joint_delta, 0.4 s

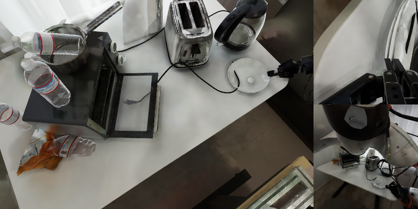R joints -39 59 -34 -84 72 79 -64, 420 -411 29, 47 72 -50, 28 42 86, 7. Camera 322 248 783, 31 -21 -93, -55 -83 0

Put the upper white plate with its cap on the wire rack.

R492494503505498482508493
